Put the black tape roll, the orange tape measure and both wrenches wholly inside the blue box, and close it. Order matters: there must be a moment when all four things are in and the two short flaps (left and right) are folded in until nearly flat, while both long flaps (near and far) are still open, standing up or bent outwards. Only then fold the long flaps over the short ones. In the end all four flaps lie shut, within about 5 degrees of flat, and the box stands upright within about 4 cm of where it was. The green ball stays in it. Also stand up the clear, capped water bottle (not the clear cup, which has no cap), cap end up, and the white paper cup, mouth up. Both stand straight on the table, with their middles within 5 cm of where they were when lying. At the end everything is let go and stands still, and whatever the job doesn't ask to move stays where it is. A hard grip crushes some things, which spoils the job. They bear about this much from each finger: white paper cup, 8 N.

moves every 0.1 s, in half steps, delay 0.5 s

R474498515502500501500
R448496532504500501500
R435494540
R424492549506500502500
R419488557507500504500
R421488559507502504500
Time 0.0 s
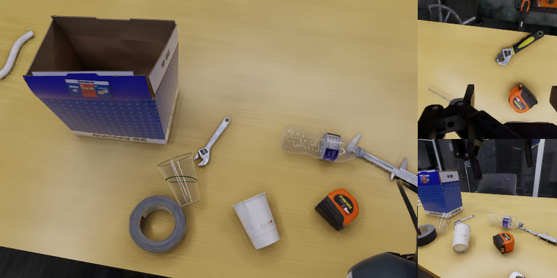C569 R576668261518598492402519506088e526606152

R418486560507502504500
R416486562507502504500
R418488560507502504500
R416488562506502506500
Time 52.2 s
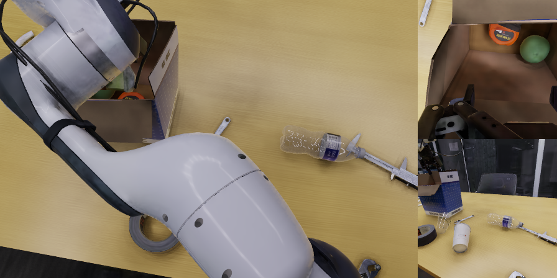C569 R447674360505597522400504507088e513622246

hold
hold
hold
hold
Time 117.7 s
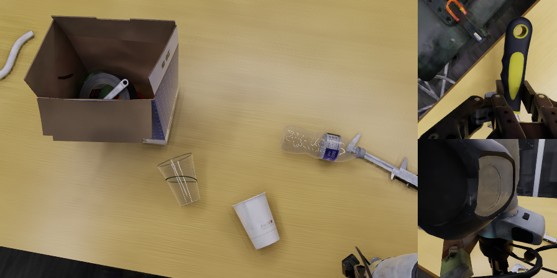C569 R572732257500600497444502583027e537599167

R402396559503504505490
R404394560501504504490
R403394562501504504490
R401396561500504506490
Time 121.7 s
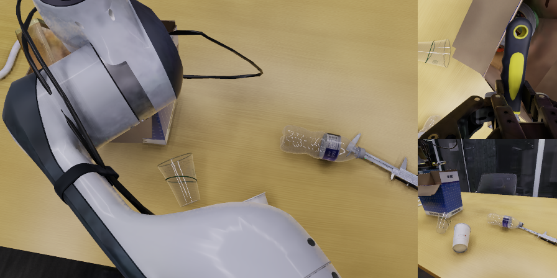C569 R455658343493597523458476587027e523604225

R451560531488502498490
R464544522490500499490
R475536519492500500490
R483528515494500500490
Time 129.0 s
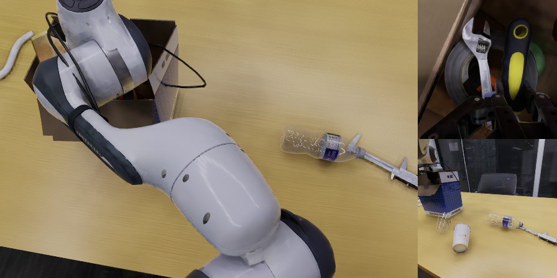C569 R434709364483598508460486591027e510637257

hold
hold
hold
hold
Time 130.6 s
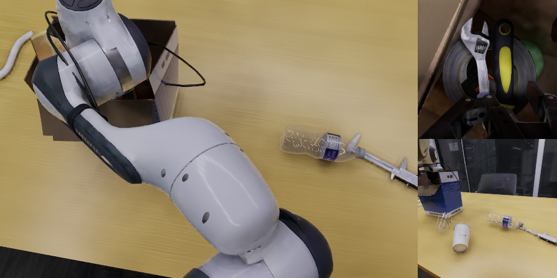C569 R433709364483598507459486590042e509638257

R533392489509508490500
R538392487507508492500
R530426493506508494500
R522460496504506493500
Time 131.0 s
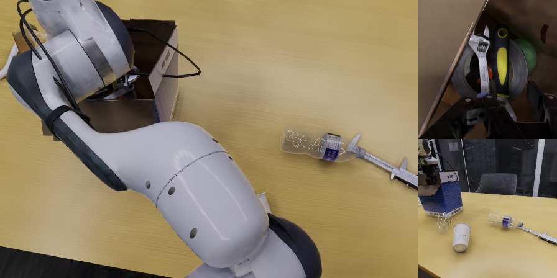C569 R432697362490599511458486590042e505637255

R515488500504506493500
R514502502504506493500
R511504504504506495500
R511504504504506495500
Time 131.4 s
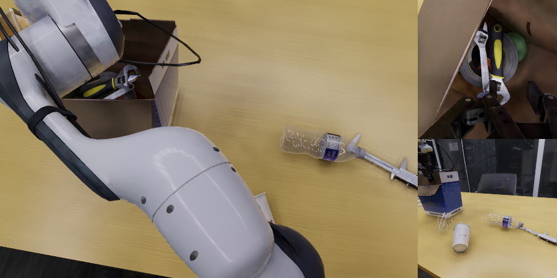C569 R434681360492599514459484590042e505632252

R511504504504504495500
R508502502
R504502499
hold
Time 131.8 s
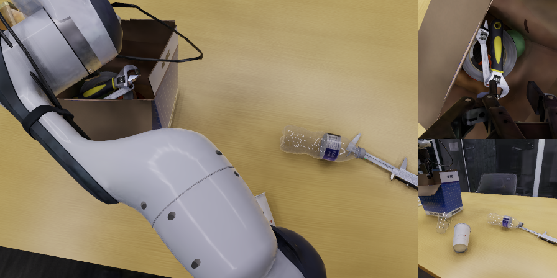C569 R435677360493599515459484590042e505631251

hold
R500496500
R500494500
R500496500
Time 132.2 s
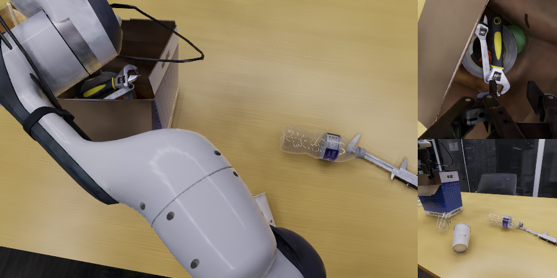C569 R436678360496599516460484590042e505631251

hold
hold
hold
hold
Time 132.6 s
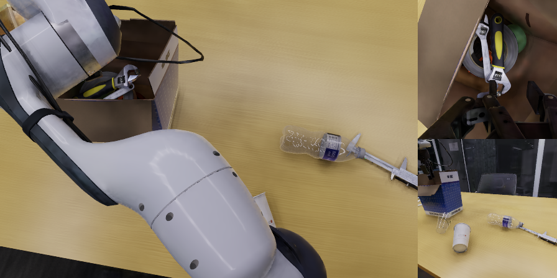C569 R436678360496599516461484590042e505631250

hold
hold
hold
R488490505508490500460
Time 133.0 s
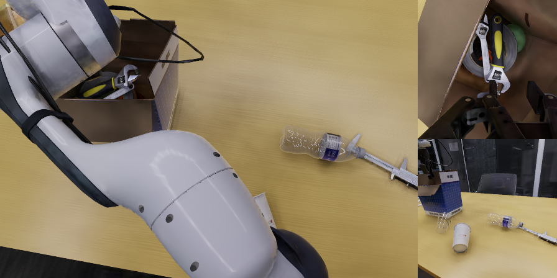C569 R436678360496599517460483590042e505630250

R475478505518478502460
R465468504527466500463
R463462497530458499472
R463458491532454498480
R464458487533452496489
R466460487533452496500
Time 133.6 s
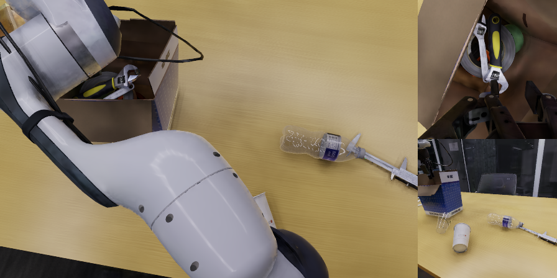C569 R436678360496598518460482590038e505630250

R466462489533452496500
R454464494535454496500
R441464500535454496500
R427474506528466498500
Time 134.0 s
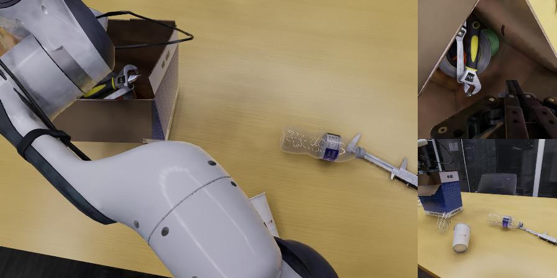C569 R428671363489593534445466576001e508623245

R415482511519478500500
R408488519513486500500
R401510528508490500500
R402532538504494501500
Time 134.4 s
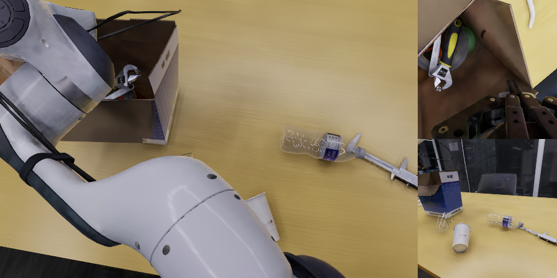C569 R421665363480586547430454555000e510618240

R420542542
R461560536494502494500
R500570527487502488500
R512548521489502488500
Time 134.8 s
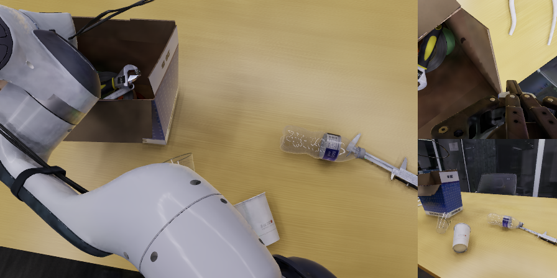C569 R411662362475581553425449542001e508619240

R539524510484502484500
R559506498479500481500
R561498494478498483500
R567506487476496484500
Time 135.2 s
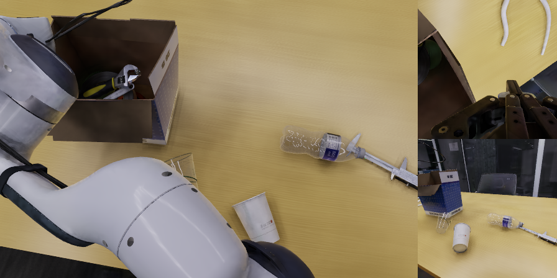C569 R401670364474582551423450541001e502626245

R571516480474496483500
R562518477475496486500
R547528477476496488500
R534534479478496491500
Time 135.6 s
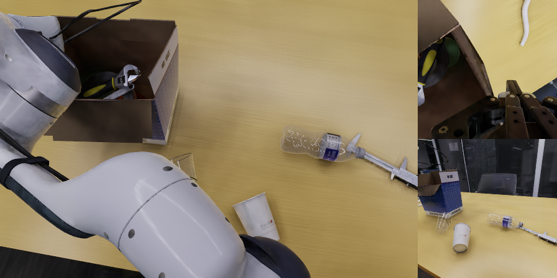C569 R408675365482587546421459546000e501628246

R525538481480494492500
R518536483481494494500
R508530488484494497500
R503528490487496500500
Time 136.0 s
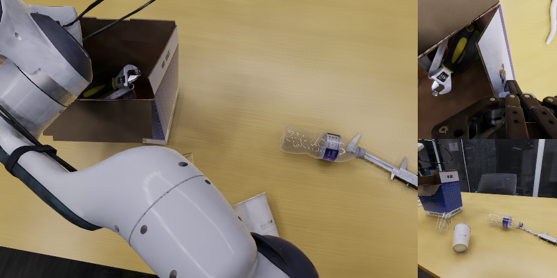C569 R419677364490592538418471550000e503628247

R499526491489496501500
R499528491489496501500
R497528491489494501500
R497528491489494501500
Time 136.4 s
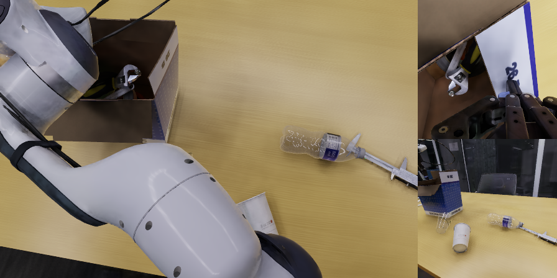C569 R424682362495595532417478551000e504628248

R498528493489496501500
R496522492489496501500
R495516494491496501500
R494512494491496501500
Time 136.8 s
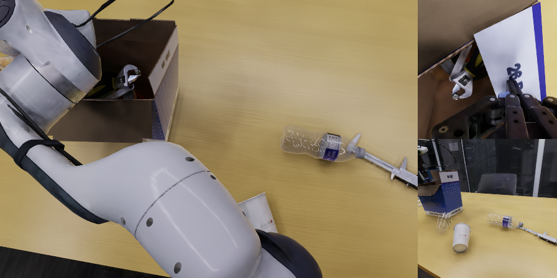C569 R425684362496595530417480552000e504629248

R494508494493496502500
R494508494493496502500
R494508494493496502500
R495506494493496502500
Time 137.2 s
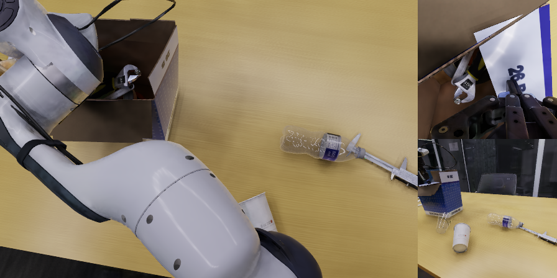C569 R425687362497596528417482552000e504629249

R495506496494496500500
R496506499
R496506501
R495506503
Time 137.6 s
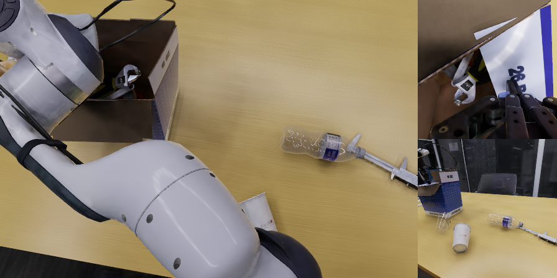C569 R425688361496596528417482552000e504629249

R495506503
R495506503
R496506501
R496506501
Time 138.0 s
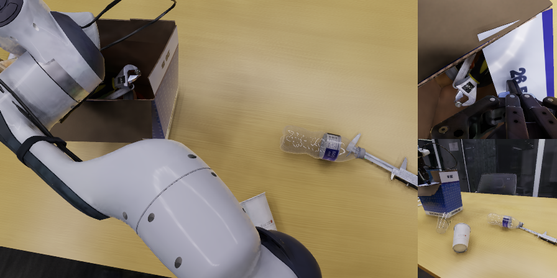C569 R425688361495597525416483551000e504630249

R496506501
R496506501
R513476500501494498500
R530446499499488496500
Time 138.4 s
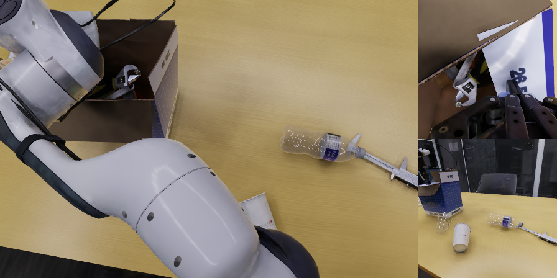C569 R425688361496597525416483551000e503631249

R564424495496476492500
R596406494495468490500
R620398491495462488500
R633394485495458488500
R633398477494456486500
R634404468495456484500
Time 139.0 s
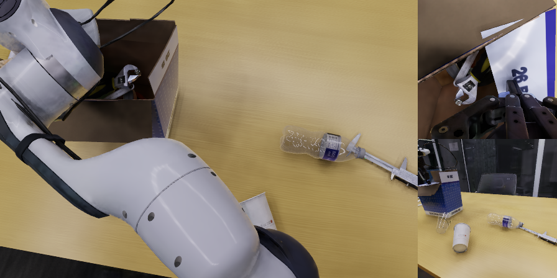C569 R427687361496597524413485548000e504630250

R623420463497462484500
R613434462498470487500
R600448460497476489500
R600466454499484491500
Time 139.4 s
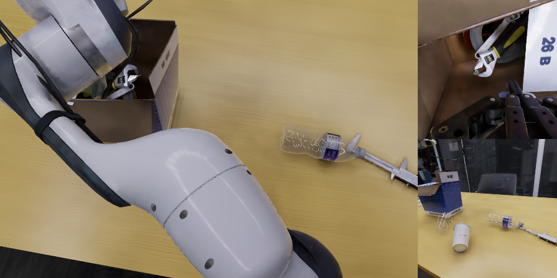C569 R441675362497598520405491530000e510626249

R604480449500492494500
R602488448502496494500
R583518455504500495500
R563546461506500495500
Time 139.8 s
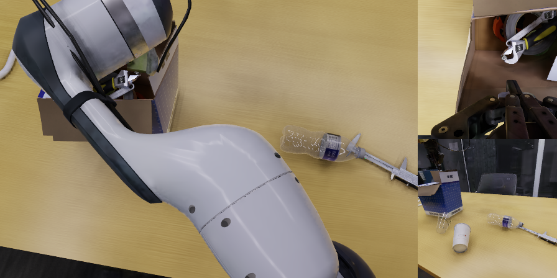C569 R458665361499599517401497511000e517620246

R544556466506502495500
R506550481507502498500
R473532494507502498500
R474508496507504498500
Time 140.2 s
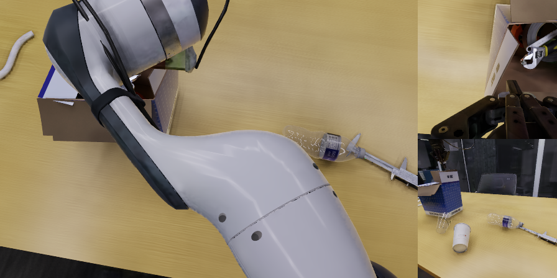C569 R468663358500599514400499506001e522615242

R456506507509504499500
R448506519509506499500
R454504526509506497500
R461514530509506497500
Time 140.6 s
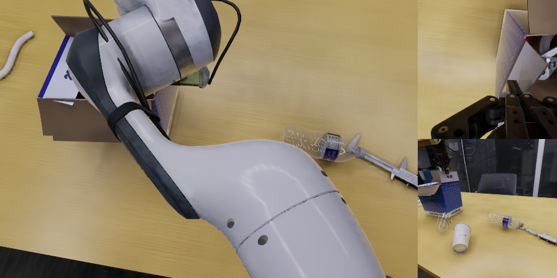C569 R473672356500599513400500505001e525611238

R475518528509506497500
R485518527509508497500
R490514526512508495500
R499500523512506495500
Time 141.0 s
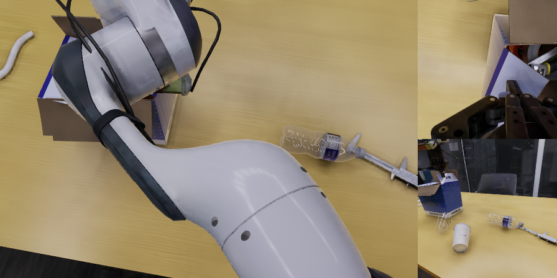C569 R464677354499599512400499503001e523613239

R502496520512506495500
R507494519512506495500
R509494518512506495500
R509498518512506495500
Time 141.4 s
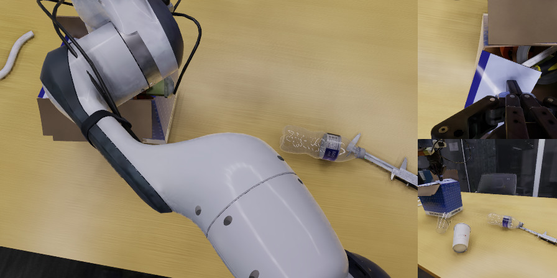C569 R458683356499599511400499503001e520616243

R508500515512506495500
R508504513510506495500
R511504512510506495500
R511502512510506495500
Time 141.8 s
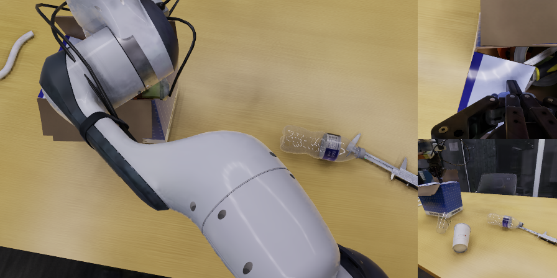C569 R456686356499599512400499503001e519618244

R511502512510506495500
R511502512510506495500
R512502510510506495500
R513502511509506497500
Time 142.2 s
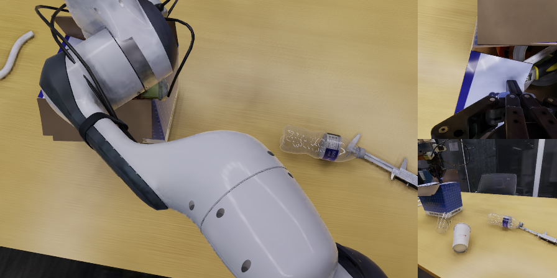C569 R456686357499599512400499503001e519618245

R513502506508506496500
R514502502506504495500
R515502500504502495500
R515502498
R516502497
R516502497
R514502496
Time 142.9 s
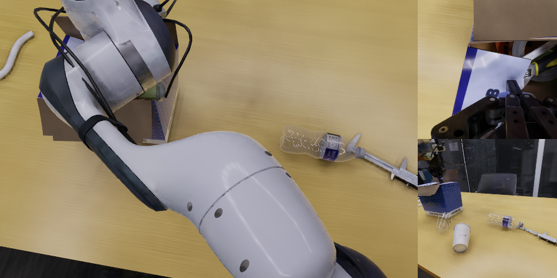C569 R455686358499599515400499505001e519618245

R514502496
R512502495
R510502495
R510502495
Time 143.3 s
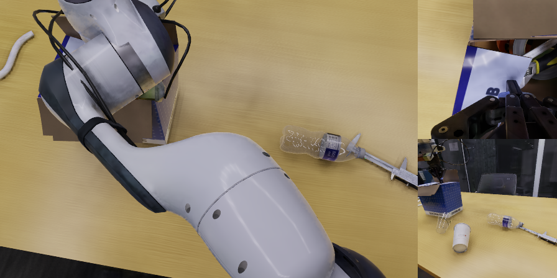C569 R455686359500599517400499505001e519618244

R508502494
R506502494
R506502494
R504502495
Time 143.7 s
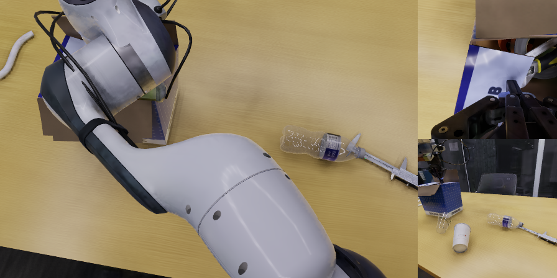C569 R456686359501599517400500505001e519618244

R504502495
R504502495
R504502495
R504502495
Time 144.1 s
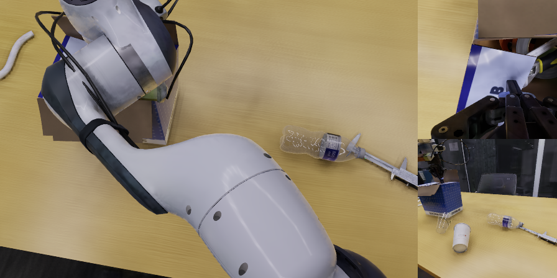C569 R457686359501598517400500506001e519617244

R504502495
R502502494
R502502494
R502502494
R502502494
R501466504504500501500
R502430515511500504500
R499394537525500508500
R490362558536500513500
R487352576541500515500
R488356586543500516500
R491392596536500513500
R493428603526500512500
R491454604518500510500
R485494600510498509500
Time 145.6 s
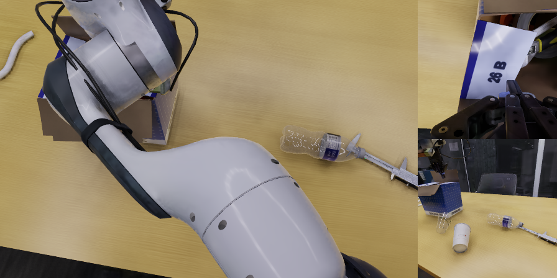C569 R458676364499596528400498506000e520615242

R481524595505496506500
R477530579503494505500
R475532538493494502500
R473528498486496498500
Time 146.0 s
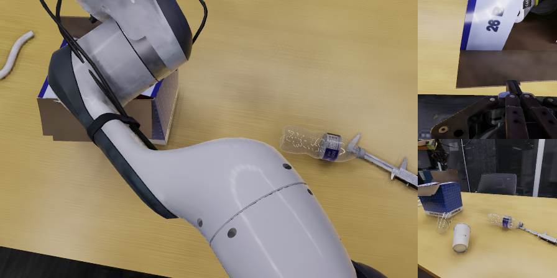C569 R460663375496590543400493506000e520615241

R476510457478496495500
R474490429473496494500
R477480434476496495500
R476488430478496497500
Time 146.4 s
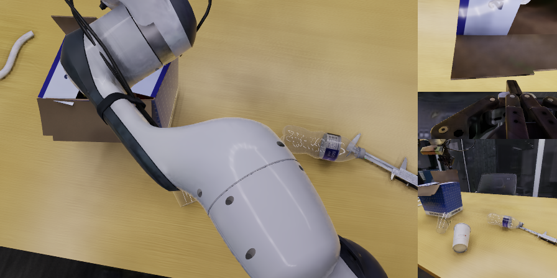C569 R461670385496590544401492507001e518622249

R477498426479496500500
R480502431481498500500
R482512438484498503500
R482516444490498505500
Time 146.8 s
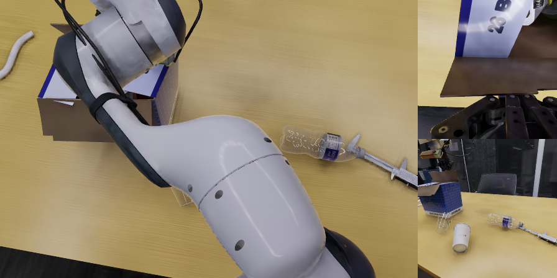C569 R459676380500594535400498507001e516625250

R483516448491500508500
R482512457495500509500
R483506467497500510500
R485500474498500512500
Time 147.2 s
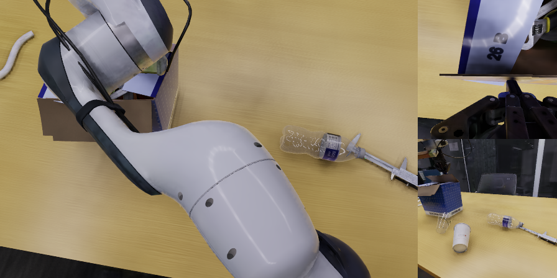C569 R458679372505596527400503507001e515624249

R483496480498500512500
R483498480497498510500
R483504480495498509500
R482510478495500509500
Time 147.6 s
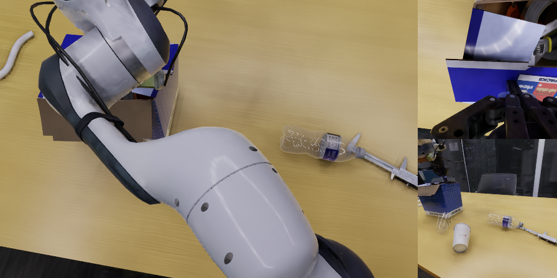C569 R458685367507597524400505506001e516621247

R482510478495500509500
R483510480493500508500
R483510480493500508500
R483510480493500508500
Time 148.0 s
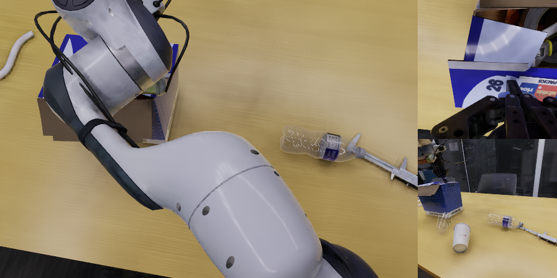C569 R458686366506597525400504506000e517620245

R481510479493500508500
R481510479491500508500
R483510480491500508500
R483510480491500508500
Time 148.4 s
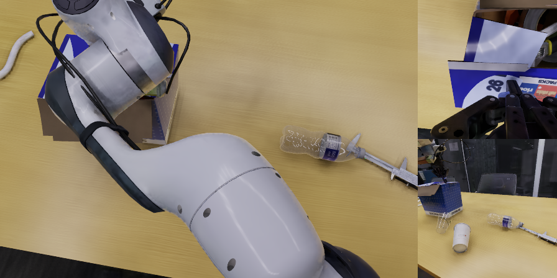C569 R458686366505596526400504506001e517619245

R481510479491500508500
R481510479491500508500
R483510480491500508500
R483510480491500508500
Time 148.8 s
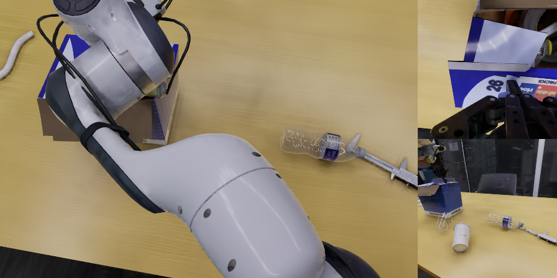C569 R458686366505596527400503506001e517618244

R481510479491500508500
R481510479491500508500
R473484464496500507500
R464458449500500506500
R448456425508498507500
R436454411517498507500
R435458406520498504500
R443462402522498503500
R444464403525498501500
R449466409527498502500
R449470409527498502500
R450472407529498503500
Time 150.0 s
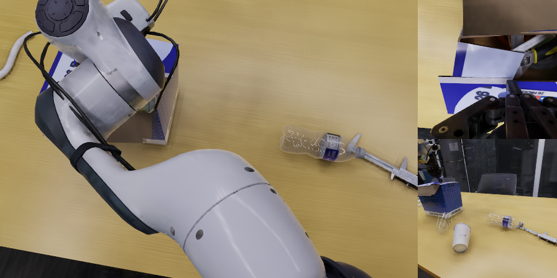C569 R452685358504595530400502506000e517614238

R450474411529500503500
R457490415530498503500
R462506419532498504500
R471516426530498503500
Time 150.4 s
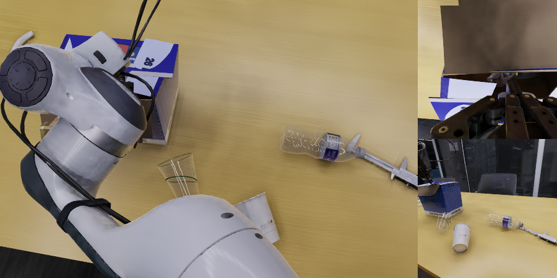C569 R445683347505592539400502506000e518607229

R477530432530498503500
R481536442530498503500
R482536450530498505500
R481538475522498505500
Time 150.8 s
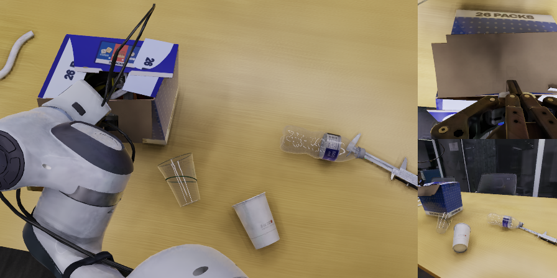C569 R439685333506585553400503507001e519602218

R480532498515498507500
R474524517511498505500
R468518528508498507500
R466510535506498506500
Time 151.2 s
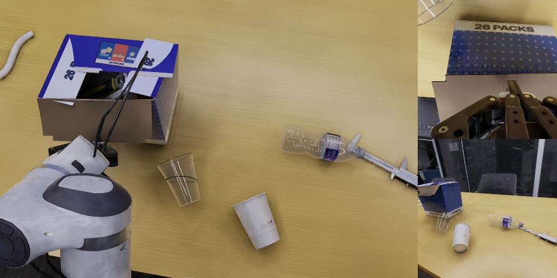C569 R439695323507576565400503507000e519600213

R465504539504498508500
R462494542504498508500
R459486544504498508500
R457482545506498508500
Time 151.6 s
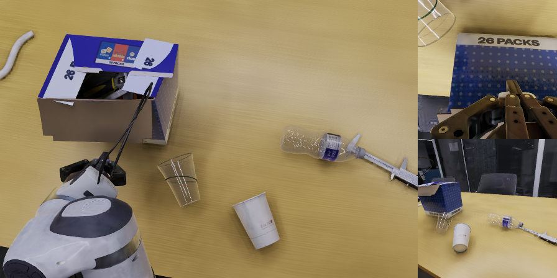C569 R441704320507572569400504507000e519601213

R455482543506498508500
R455482543506498508500
R457484543504498508500
R456480539505498506500
